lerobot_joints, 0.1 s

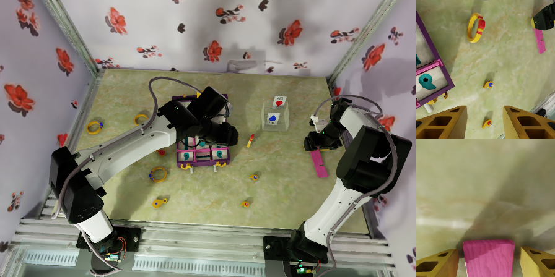R joints -19 122 88 -57 0 -26, 367 -434 12, -1 0 -100, 12 -99 0, 48. L joints -48 105 95 -45 16 -40, 293 -71 189, 18 -59 -79, -25 -80 54, 29. Camera -21 -15 784, 47 2 -88, 6 -100 1
{"right_j1.pos": -19.1, "right_j2.pos": 121.5, "right_j3.pos": 87.6, "right_j4.pos": -56.9, "right_j5.pos": 0.2, "right_j6.pos": -26.1, "right_grip.pos": 47, "left_j1.pos": -47.6, "left_j2.pos": 104.9, "left_j3.pos": 94.6, "left_j4.pos": -44.5, "left_j5.pos": 16.2, "left_j6.pos": -39.5, "left_grip.pos": 29}

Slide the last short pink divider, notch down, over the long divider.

{"right_j1.pos": -19.2, "right_j2.pos": 121.3, "right_j3.pos": 86.3, "right_j4.pos": -55.8, "right_j5.pos": 0.4, "right_j6.pos": -26.2, "right_grip.pos": 31, "left_j1.pos": -48.6, "left_j2.pos": 109.7, "left_j3.pos": 99.9, "left_j4.pos": -45.8, "left_j5.pos": 13.8, "left_j6.pos": -47.5, "left_grip.pos": 30}
